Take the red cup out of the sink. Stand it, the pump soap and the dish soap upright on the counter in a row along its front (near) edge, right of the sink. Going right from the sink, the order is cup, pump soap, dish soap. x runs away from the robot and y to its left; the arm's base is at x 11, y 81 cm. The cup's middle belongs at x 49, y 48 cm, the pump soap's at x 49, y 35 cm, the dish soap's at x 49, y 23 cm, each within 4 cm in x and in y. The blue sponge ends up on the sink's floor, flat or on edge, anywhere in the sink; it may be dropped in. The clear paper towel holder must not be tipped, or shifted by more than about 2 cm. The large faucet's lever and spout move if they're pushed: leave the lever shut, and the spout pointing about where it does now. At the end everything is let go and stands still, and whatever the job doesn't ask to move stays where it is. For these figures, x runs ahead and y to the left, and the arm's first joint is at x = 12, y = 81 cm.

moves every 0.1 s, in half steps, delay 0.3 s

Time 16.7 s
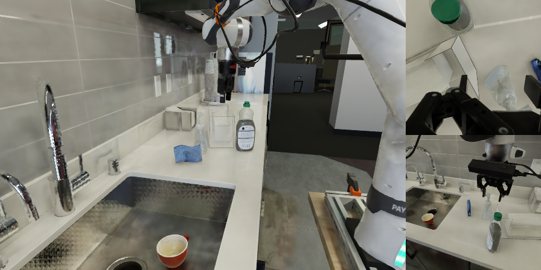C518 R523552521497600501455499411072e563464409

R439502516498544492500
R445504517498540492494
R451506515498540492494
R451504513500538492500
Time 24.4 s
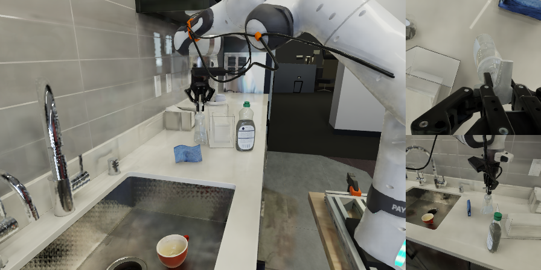C518 R498561520500600500406500465019e551480414

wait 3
R525492486500492500490
R550484473500484500490
R562480464500478500490
R575486449500474504490
R582492437498472506490
R591502425498470506490
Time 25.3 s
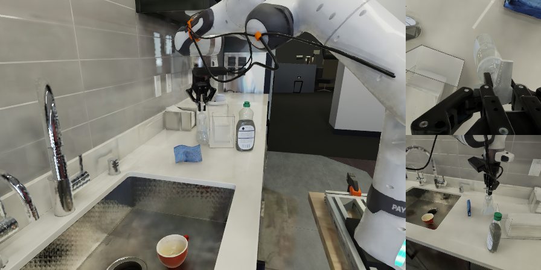C518 R501560521502600500407502463019e552478413

R568506432498476506490
R569508426498474508490
R571510424498472508490
R581512421500468506490
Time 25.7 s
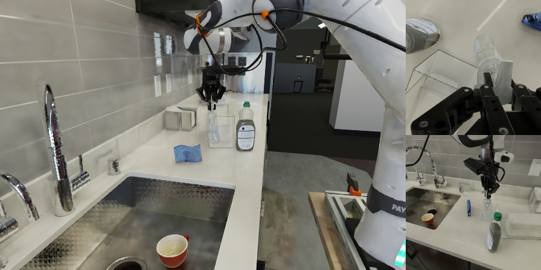C518 R512559517503600501411503454019e555470408

R564508432500474506490
R565508428500474508490
R567508426500472508490
R571510426500470508490
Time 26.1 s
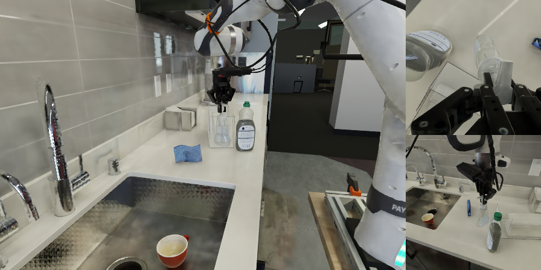C518 R522560512503600501416503446019e560462403

R560510432500474508490
R544520439500476508490
R527528446500478508490
R519534453500480506490
